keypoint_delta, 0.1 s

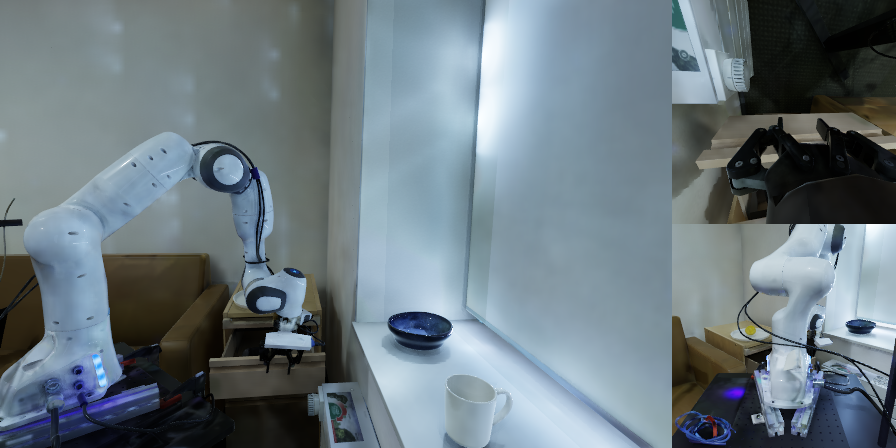R -184 606 1001, -18 98 10, -98 -16 -14, 60. Camera 719, 0 13 99, 100 0 0

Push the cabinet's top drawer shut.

R513508506507499504506502504
